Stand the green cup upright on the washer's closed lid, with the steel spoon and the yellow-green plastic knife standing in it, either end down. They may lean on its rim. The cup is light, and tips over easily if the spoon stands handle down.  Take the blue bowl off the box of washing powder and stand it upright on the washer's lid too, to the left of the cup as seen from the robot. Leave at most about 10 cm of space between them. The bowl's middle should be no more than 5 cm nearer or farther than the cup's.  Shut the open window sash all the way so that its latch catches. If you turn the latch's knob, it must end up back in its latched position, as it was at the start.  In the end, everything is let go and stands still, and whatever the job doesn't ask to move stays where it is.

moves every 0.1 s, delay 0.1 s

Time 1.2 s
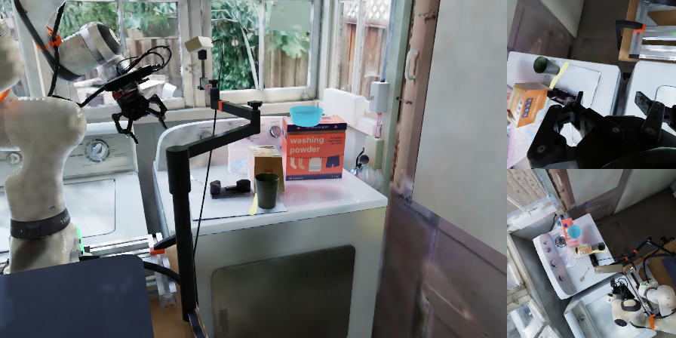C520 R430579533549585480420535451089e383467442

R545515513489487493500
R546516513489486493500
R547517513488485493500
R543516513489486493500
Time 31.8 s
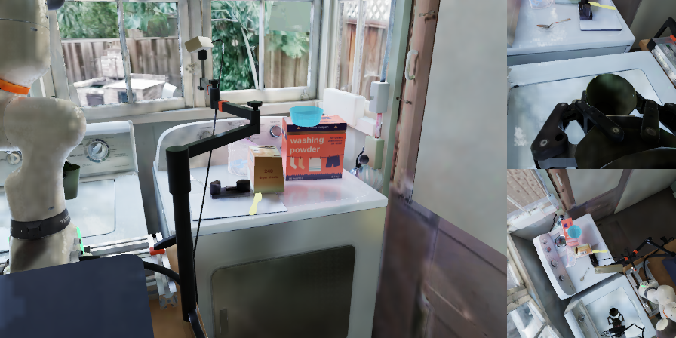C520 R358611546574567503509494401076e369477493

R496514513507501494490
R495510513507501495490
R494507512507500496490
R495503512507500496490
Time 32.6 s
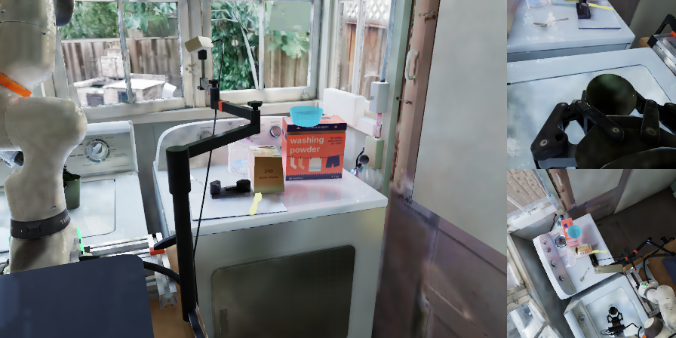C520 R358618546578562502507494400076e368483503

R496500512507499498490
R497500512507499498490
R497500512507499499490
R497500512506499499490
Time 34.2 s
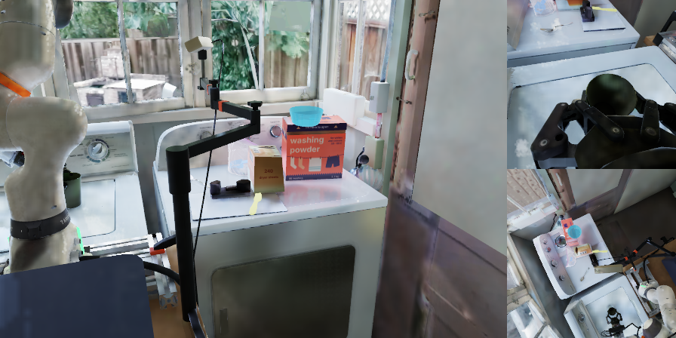C520 R357618549579561506507501400079e367485505

R500499500500500500506
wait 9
R501490500
R501482500
R501471499
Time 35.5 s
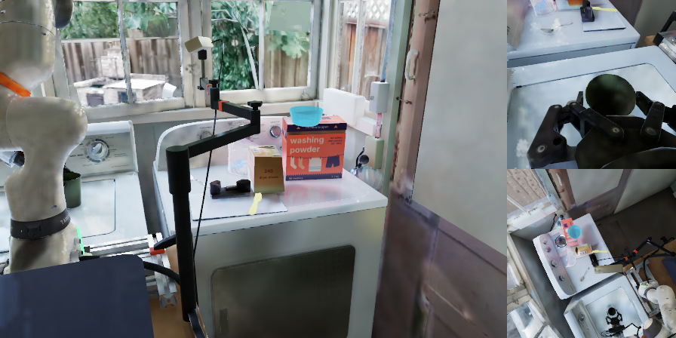C520 R357618549579561507507501400089e367484504

R501462497
R501468495
R503477493
R505487492497500500500
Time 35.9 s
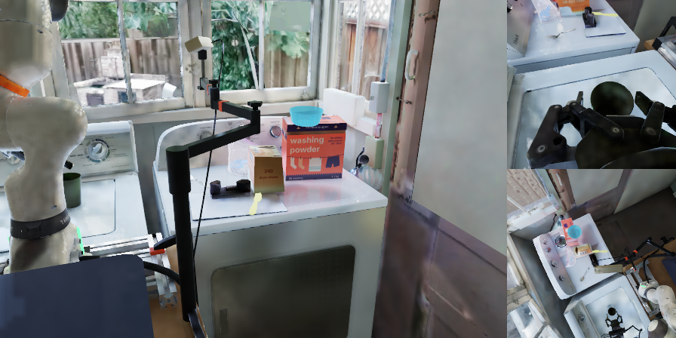C520 R356610551579561508508503400089e367481499

R506495491496500500500
R506498491496500500500
R505498491496501500500
R504497493
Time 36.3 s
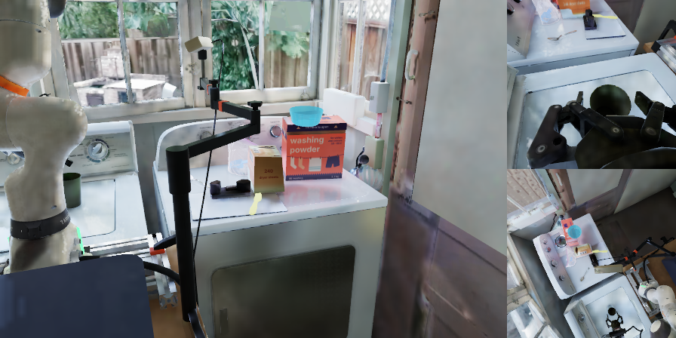C520 R356609550579560508508502400089e367479497

R503497496
R501497499
R500498500
hold
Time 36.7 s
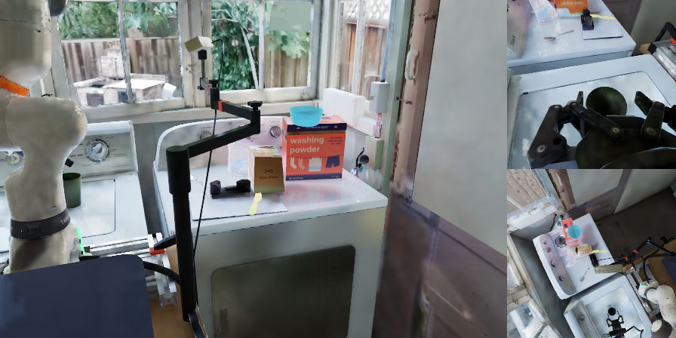C520 R357608549579561506507500400089e367479497

hold
hold
hold
R513496504501504504460
R526491509502507508460
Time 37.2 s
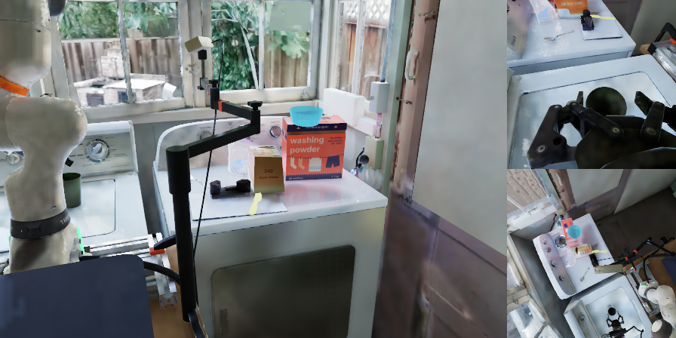C520 R357608549579561506507500400087e368478496

R538491514503509511460
R545493518504509512470
R548496518504509511480
R535499512503506509489
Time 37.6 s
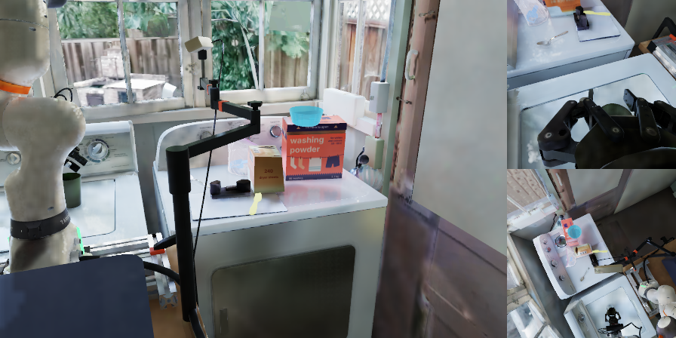C520 R368606552574567499497502400052e372475491

R532502511503506509500
R532503512503506510500
R537504515503507511500
R532503513502506510500
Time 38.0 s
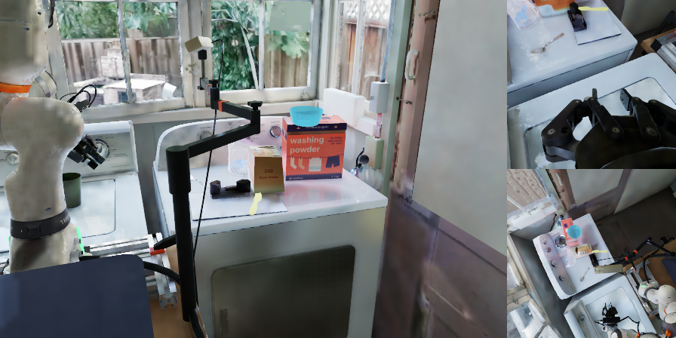C520 R379605556568573495489503401046e375473486

R534504515502506510500
R534506516502507511500
R537507517503507512500
R530506515503506510500
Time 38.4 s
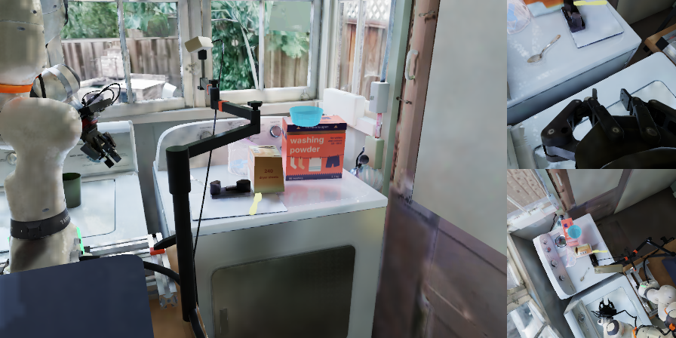C520 R391606560561579491481503402046e379472485

R532506517503506510500
R532507519503507511500
R536508522503507512500
R530507520502506510500
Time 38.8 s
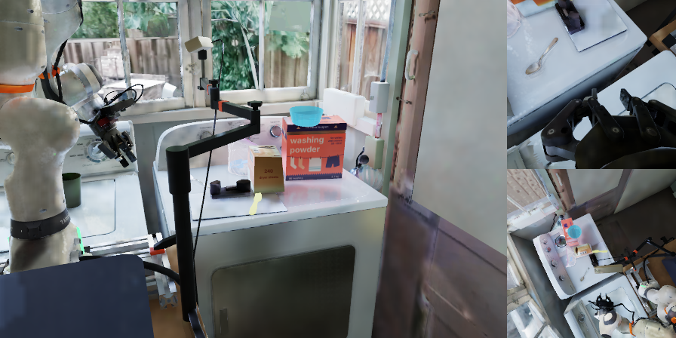C520 R402607563553584489473504404046e383472484

R532510521502506510500
R532514523502507511500
R536517526502508512500
R530517524502506510500
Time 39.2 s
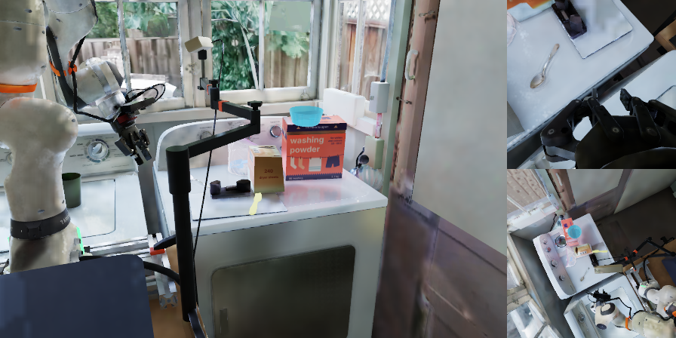C520 R413607567544589487466503406046e387472485

R532519525502507509500
R533521526502507509500
R536522528503508510500
R531521525502506509500
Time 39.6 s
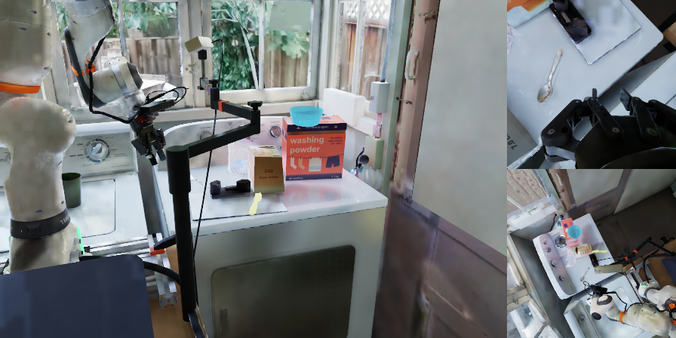C520 R423609572536592486458502409046e392474489

R534522526503507508500
R535523527503507507500
R538525529503508508500
R532523525503506506500
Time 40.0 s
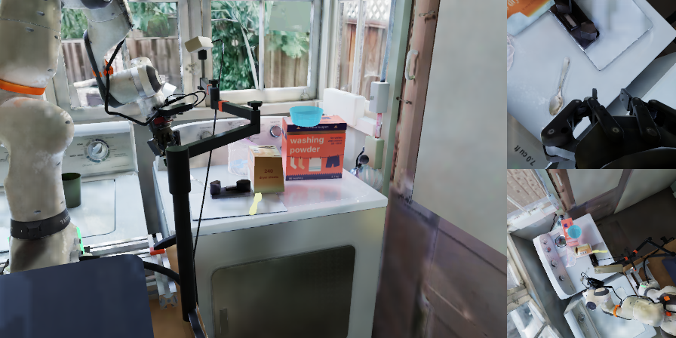C520 R433612576528595486451501413046e399478493

R534525526503507506500
R535527527503507506500
R537527528503508506500
R534526526503506505500
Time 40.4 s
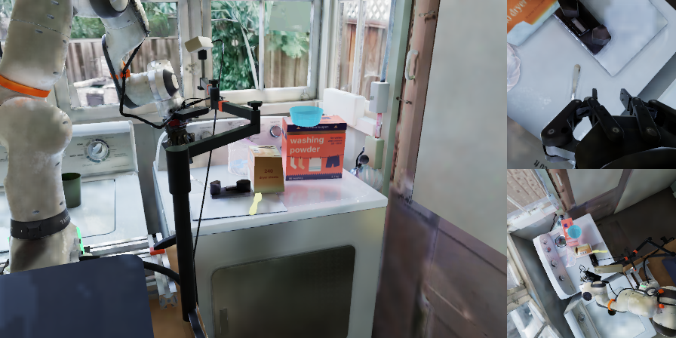C520 R443616582522597486445501417046e405483498

R530528523503506504500
R524528519502505504500
R519528517502505504500
R516526515502504503500
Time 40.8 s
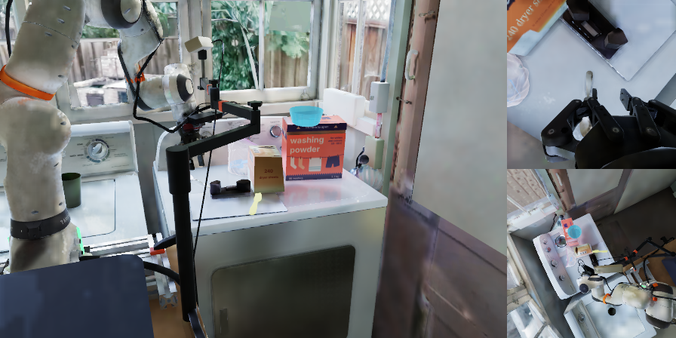C520 R451620586518598487439501421046e410488502

R515523513502503503500
R513521511502502502500
R512520510501502502500
R512519509501502502500
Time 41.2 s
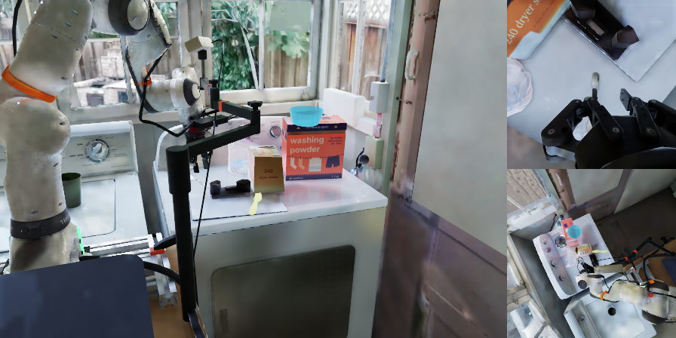C520 R454623588515598488437501423046e413491504

R511519509501502502500
R511519508
R509518507
R507516505
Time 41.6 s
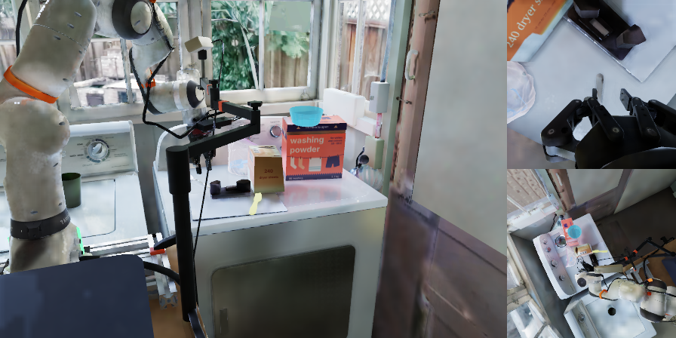C520 R456625590514598489435500424046e415493505

R505515505
R504513504
R504513503
R504513503
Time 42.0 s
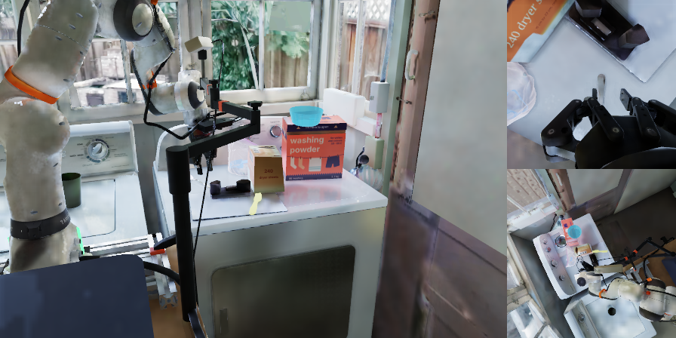C520 R457626590513598489435500424046e416494506

R504512503
R503509503
R501505503
R500500502
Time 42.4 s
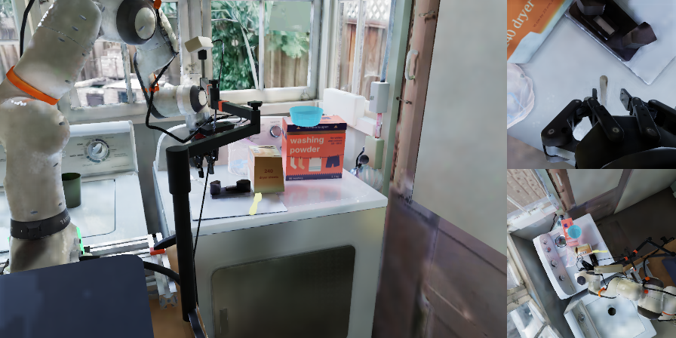C520 R458629590513599489435500424046e417496507

R499498501
R498497500
R499497499
R499498498
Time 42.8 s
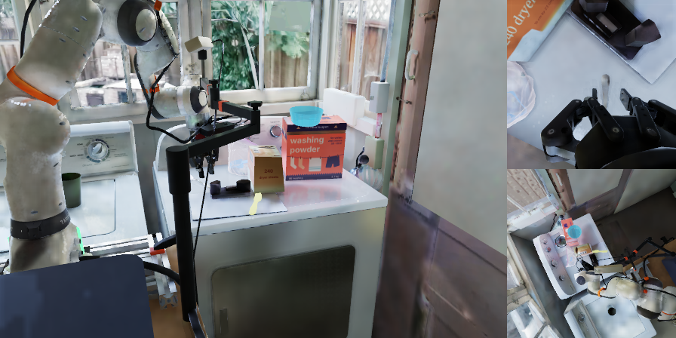C520 R458629591513599489435500424046e417497507

R500498497
R500498497
R500498497
R499498498
R499498498
R499505497500501500491
R500512496500501500491
R500517496500501500493
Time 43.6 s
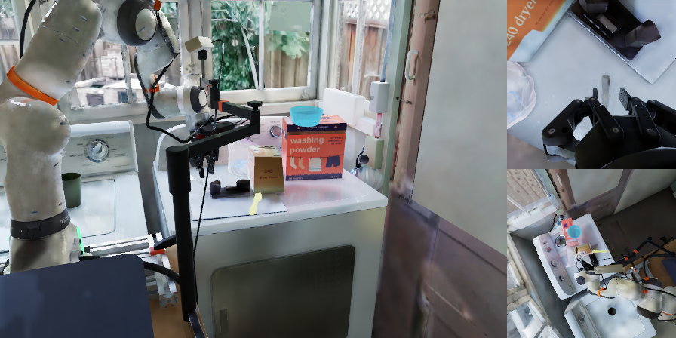C520 R458629591513599489435500424040e417497507

R500519498
R500520500
R500519501
R501518502
